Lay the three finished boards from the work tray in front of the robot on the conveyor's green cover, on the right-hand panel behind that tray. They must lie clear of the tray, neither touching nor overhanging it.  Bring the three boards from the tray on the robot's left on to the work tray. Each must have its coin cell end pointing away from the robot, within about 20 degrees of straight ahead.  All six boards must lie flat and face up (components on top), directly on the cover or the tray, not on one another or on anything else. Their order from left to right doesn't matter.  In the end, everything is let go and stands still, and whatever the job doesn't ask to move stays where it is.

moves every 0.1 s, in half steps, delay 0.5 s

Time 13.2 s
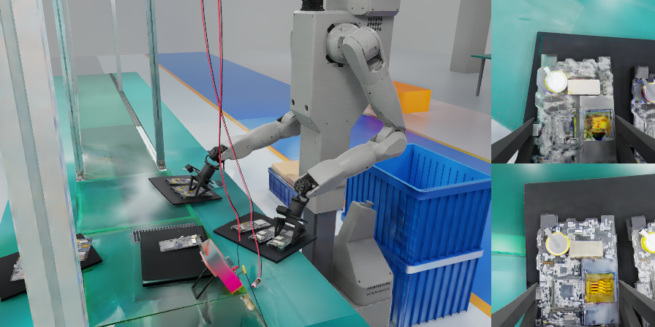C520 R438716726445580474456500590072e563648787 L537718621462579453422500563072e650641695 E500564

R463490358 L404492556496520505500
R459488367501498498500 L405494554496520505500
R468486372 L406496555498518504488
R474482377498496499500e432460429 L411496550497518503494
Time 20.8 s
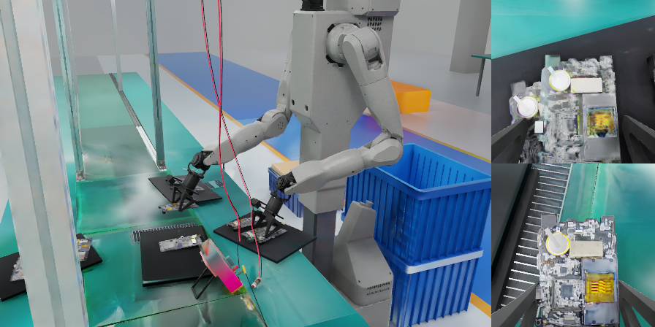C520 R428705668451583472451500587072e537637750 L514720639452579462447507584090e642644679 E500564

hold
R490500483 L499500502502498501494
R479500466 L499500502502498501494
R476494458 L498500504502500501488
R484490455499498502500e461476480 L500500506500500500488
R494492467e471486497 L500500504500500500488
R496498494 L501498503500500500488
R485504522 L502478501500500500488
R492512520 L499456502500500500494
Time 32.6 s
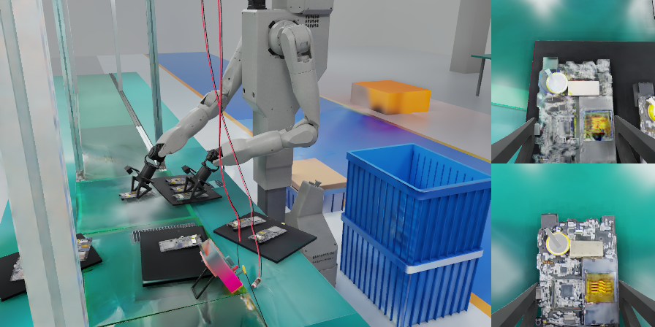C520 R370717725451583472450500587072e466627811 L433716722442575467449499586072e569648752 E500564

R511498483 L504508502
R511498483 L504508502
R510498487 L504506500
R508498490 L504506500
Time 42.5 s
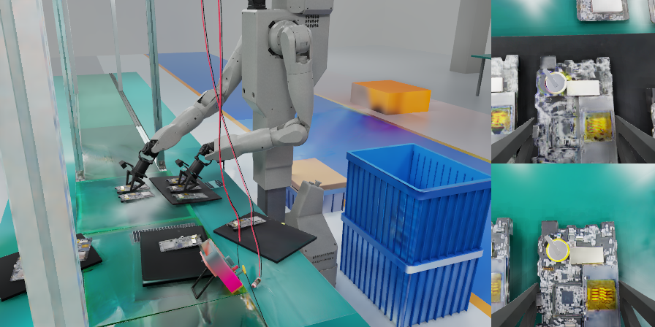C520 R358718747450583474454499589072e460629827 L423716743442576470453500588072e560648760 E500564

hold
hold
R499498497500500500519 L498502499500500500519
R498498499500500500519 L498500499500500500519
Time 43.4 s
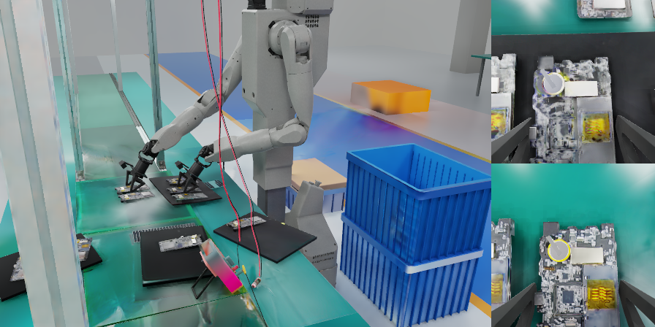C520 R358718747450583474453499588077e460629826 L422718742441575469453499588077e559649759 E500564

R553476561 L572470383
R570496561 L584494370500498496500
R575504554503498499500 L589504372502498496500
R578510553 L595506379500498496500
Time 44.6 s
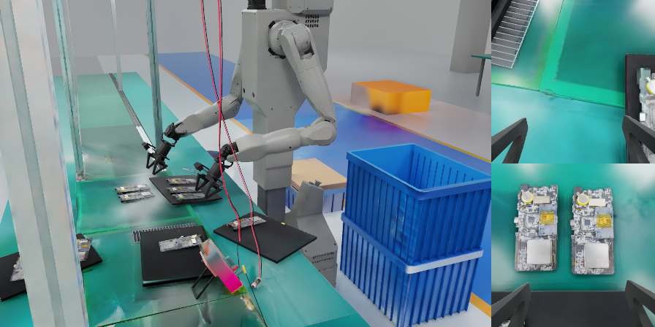C520 R387698754449581470451501587089e482643854 L454702692445577468449499586090e588642734 E500564

R572518557 L598510456502500496500
R559520552504500502500 L573516469
R552526541 L557520478
R528534531 L531528493
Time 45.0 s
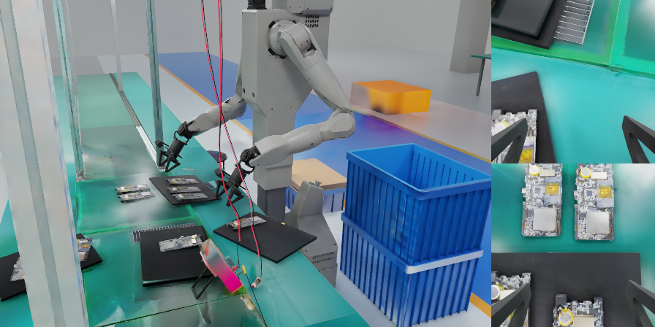C520 R400697760447579469450501587089e492645865 L478702674447578467447500585090e606632726 E500564

R508538523 L512532503
R498538516 L500532504
R491536516 L496528505
R491532516 L495522502
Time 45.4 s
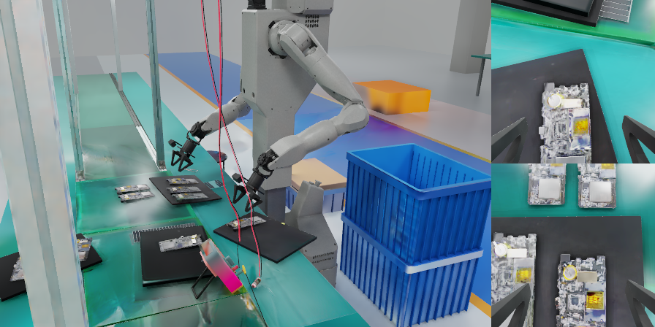C520 R414699767447578468449501586089e499645875 L496703664448579467447500585090e617624723 E500564

R495528513 L497522503
R500524511 L496518505
R498520510 L496514505
R496512509 L494506504
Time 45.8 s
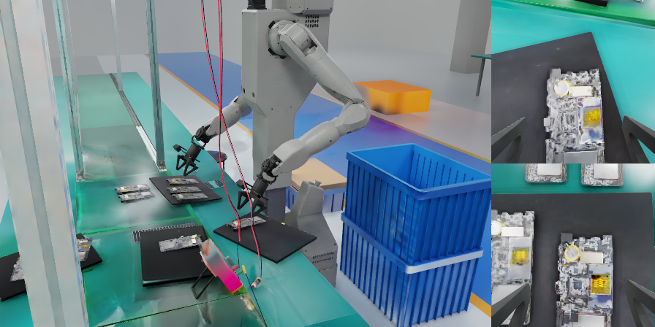C520 R418706768448579468449501586089e502645878 L499710663449579467447500585090e618623722 E500564

R496506509 L496502505
R496504509 L496498505
R498504510 L496498505
R500502506 L498498506
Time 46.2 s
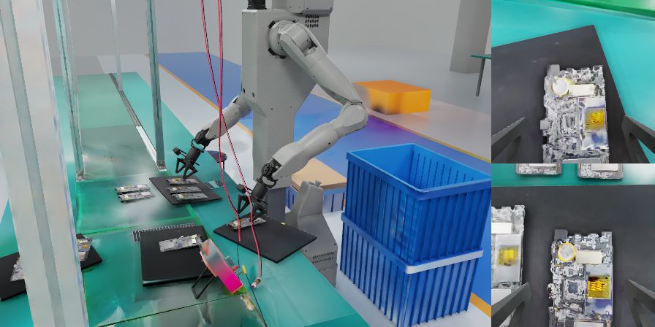C520 R417710769447579469449501586089e501645877 L499714663449579467447500585090e616624722 E500564

R500502506 L498500506
R498502506 L498500504
R498502506
R498502506
R498502504
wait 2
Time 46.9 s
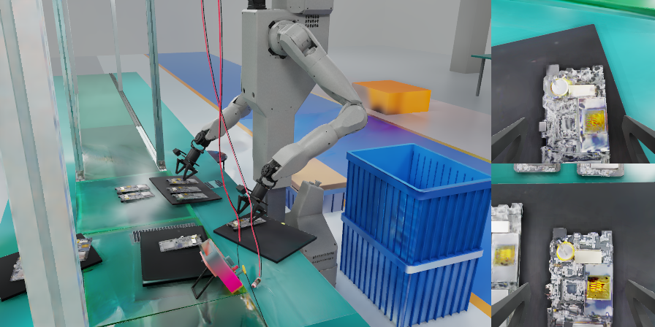C520 R417711769447579469449500586089e501645877 L499715663449579467447500585090e616625722 E500564

hold
R499512502 L500512500500498500500
R499524502500504500500 L502522501500496500500
R499528502499506502500 L502528501
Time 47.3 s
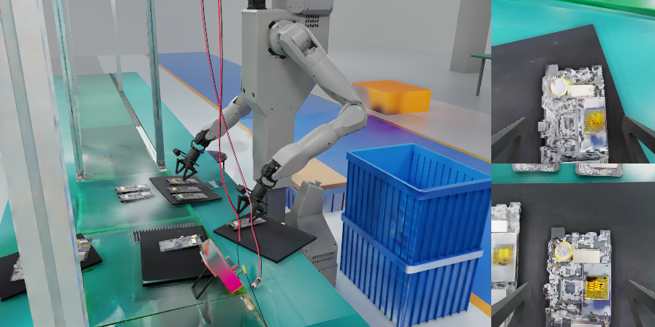C520 R417711770447579469449500586089e501645877 L499715663449579467447500585090e616625723 E500564

R502528496500506500500 L501528498
R505520489 L500522494
R507514483 L499516493
R508512486 L498508495
R508510486
R507510488
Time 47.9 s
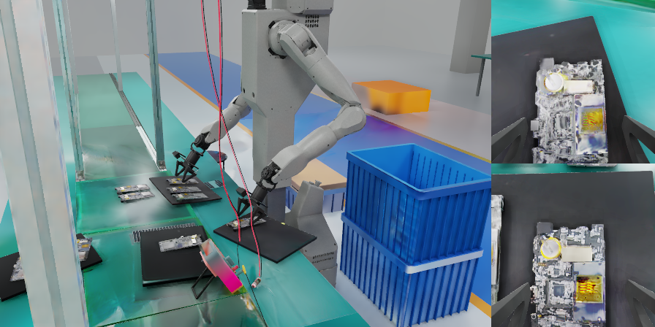C520 R416716773446579471451499587089e501645877 L499719664449579467446500584090e614626724 E500564

R509510489
R508512490
R506510490
R508510490
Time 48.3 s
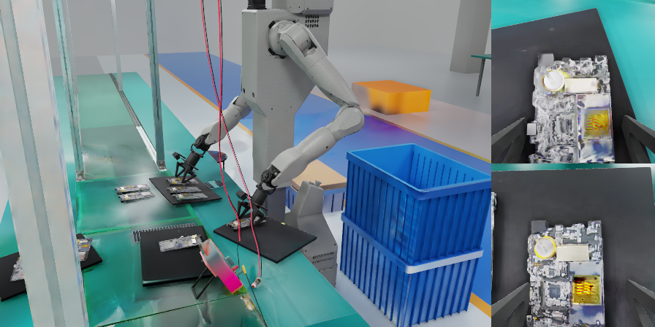C520 R415717773445579471452499588089e501645877 L499721664449579467446500584090e613627723 E500564

R508510490
R508490490
R508470490
R510456480
R509450473
R511480478
R511506483e516506481
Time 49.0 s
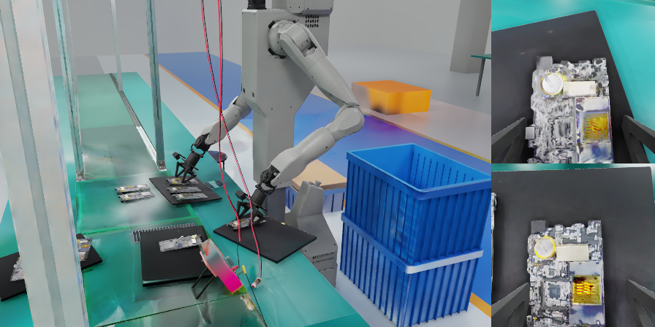C520 R415717773445578471453499588089e502645877 L498721663449579467446500584090e613627723 E500564

R510518487e516506481
R512516486
R509504482
R507496483
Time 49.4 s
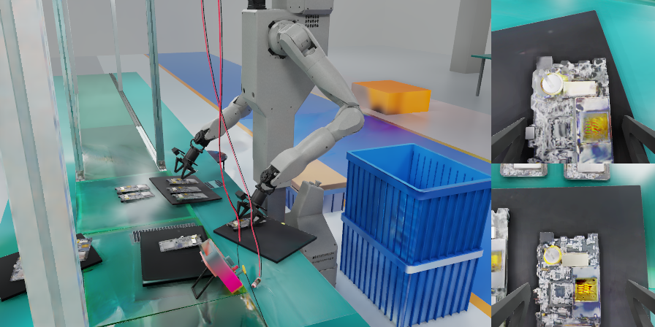C520 R415710772445579472453498588089e502645877 L498721663449579467446500584090e612627723 E500564

R505494483
R505494483
R507494483
R507496483
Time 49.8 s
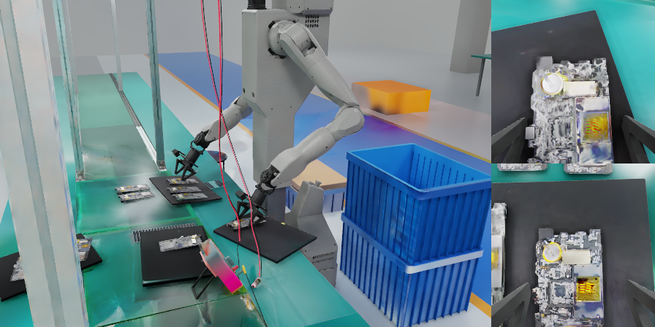C520 R415713772445579472453498588089e503646876 L498721663449579467446500584090e612627723 E500564

R505496487
R503498493
hold
hold
hold
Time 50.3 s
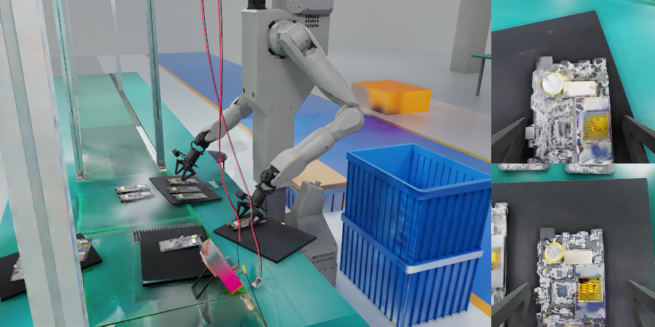C520 R416713771445579472453498588089e503646875 L498721663449579467446500584090e612627723 E500564

R503510499
R504520500
R506526500
R504526501
R500520500
R500518500
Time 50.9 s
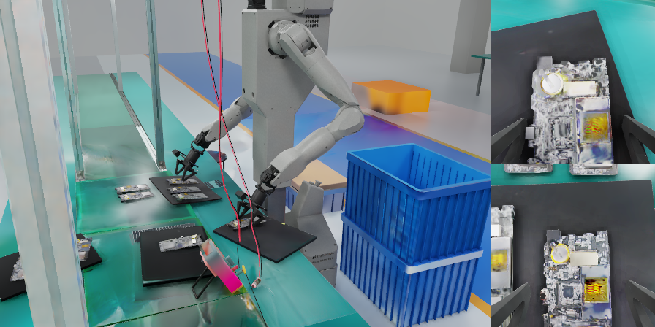C520 R416712770445579471453499588089e504646874 L498721663449579467446500584090e612627723 E500564

R500510500
R502504501
hold
hold
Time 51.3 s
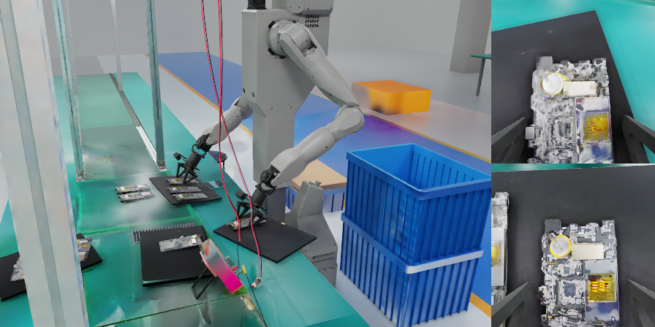C520 R418717770445579472453499588089e504646874 L498721663449579467446500584090e612627723 E500564

hold
R500504500498500499494 L500500500500498500494
R500504500498500499494 L500500500500498500494
R499502502500500500488 L499500502500500500488
R500502504502500501488 L499500502500500500488
R500502504500500500488 L499498502501500498488
R499500502500500500488 L499498502500500500488
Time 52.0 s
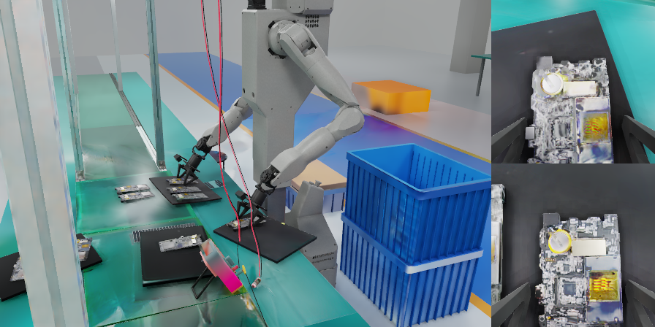C520 R418719770445579471453499588088e504646873 L498721663449579467446500584089e612627723 E500564

R497478503502500501488 L499476502500500500494
R497456503500500500494 L499456502500500500494
R478438500500500500494 L478428511500500500494
R460426499497500501494 L462416513498500499504
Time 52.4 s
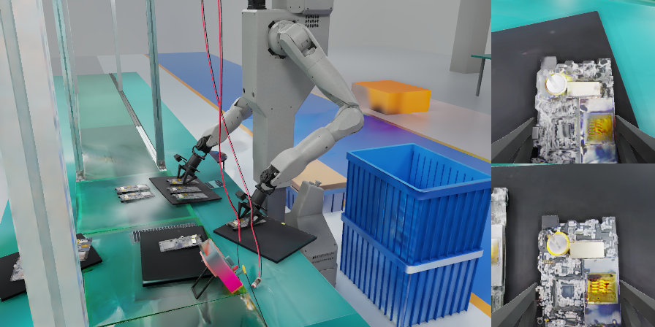C520 R418719769445578470453500588073e504646873 L498721663449579466445501584073e612627723 E500564

R438444505500500500504 L412432536
R417452503 L377452548499502504500
R406468503 L351474560500504506500
R407482506 L345480558499504508500
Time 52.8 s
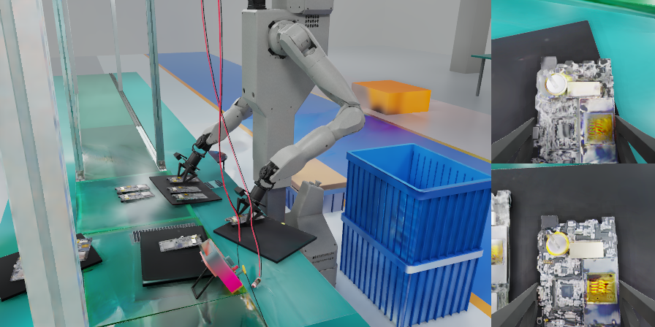C520 R418715769446579471453500588072e504646873 L497716665449580467445500584072e613627724 E500564

R409492506502500501500 L355488556
R408492508 L356490563e381552532
R405490507502502501500 L359488583498502506500
R406488503 L363488600500504506500
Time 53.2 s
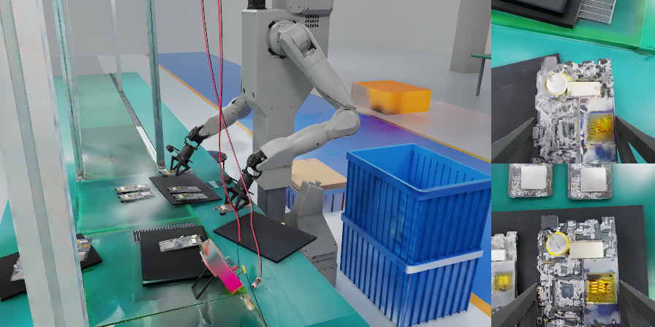C520 R410706768448580471453501588072e500646872 L485707670451580467446501584072e609630725 E500564

R408488499 L385490609
R410488498500500500500e427476479 L399492610499500504500
R411488496e427472477 L415494621
R406484497 L423494631499502504500
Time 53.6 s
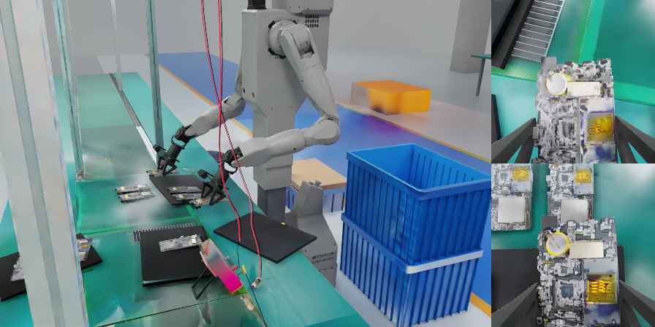C520 R394705768448581471453501588072e489644868 L458706683448579467447501585072e589641729 E500564

R402486503501502503500 L432494636
R404492502 L438494637500502504500
R411502496500500500500 L442496632500502504500
R421510483 L446498627499502504500
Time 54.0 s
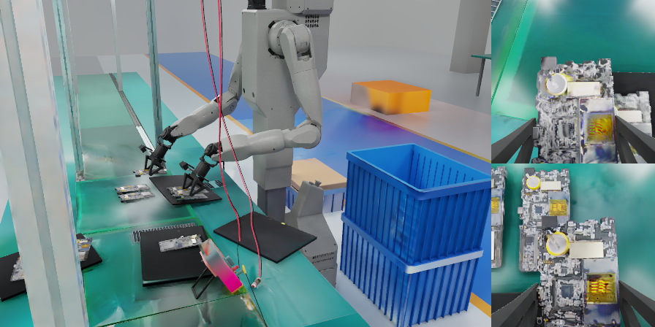C520 R377706770449582473454500589072e477641863 L435705706446578468450500586072e570647740 E500564

R451500482e463476463 L467496571e470498527
R469508485 L473506556
R484506485e488492482 L486508514e482500491
R499508493e496498490 L494506498e491502475
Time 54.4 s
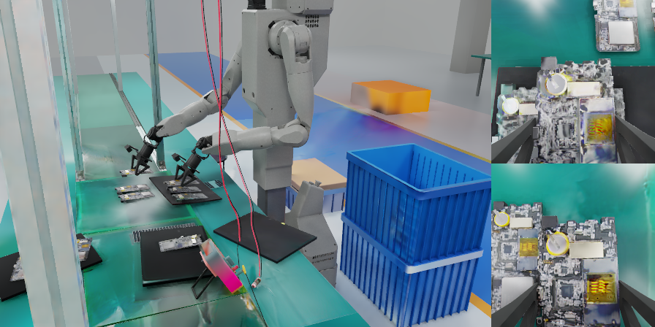C520 R357707771450583474454500589072e463635856 L420705737443576469452500588072e558649755 E500564

R494520493 L483508532499502502500
R493514491e493494480 L484508517e483500495
R497518492 L489524517
R494514487 L489534517
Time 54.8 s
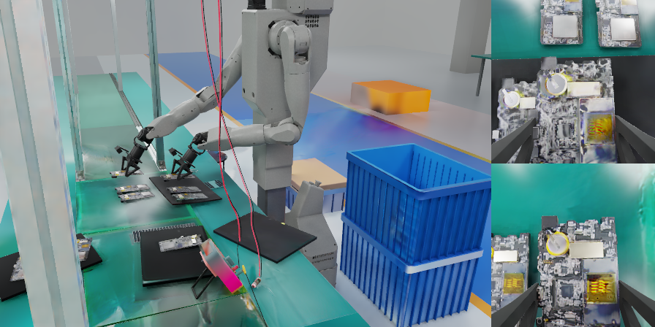C520 R347708770449582473454500589072e455630849 L414706754442576470453500588072e552648763 E500564

R495514485 L495542507
R498512488 L498534499
R500506489 L495522496
R499500487 L495516496
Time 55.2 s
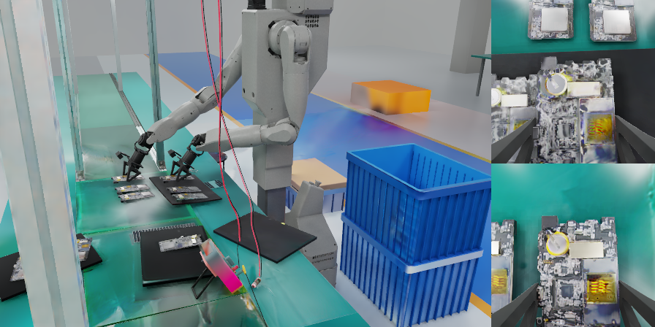C520 R348715771451583475454500589072e455630847 L412709758442576469453500589072e549648761 E500564

R499496487 L495508496
R501496487 L498510495
R501496487 L500506496
R501496487 L499506497
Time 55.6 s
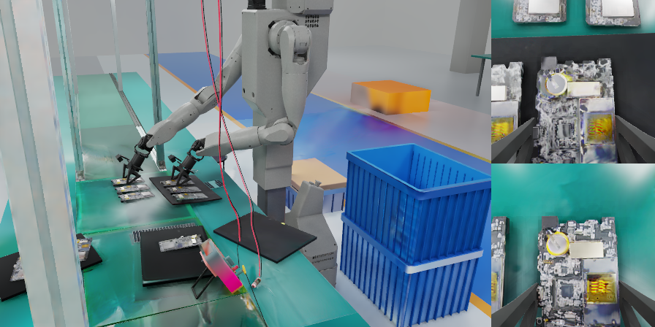C520 R347719771450583475454500589072e454629844 L411717761442576469453500588072e546648762 E500564

R503496488 L501506498
R502496490 L501506498
R501496492 L501506498
R500498494 L501506498
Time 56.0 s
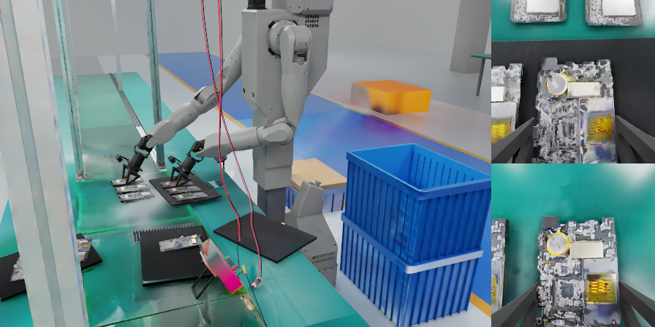C520 R347719771450583474454500589072e454629843 L411718761442575468453501588072e545648762 E500564

R501498496 L501506498
L501506498
L501506498
R497498503 L501506498
L501506498
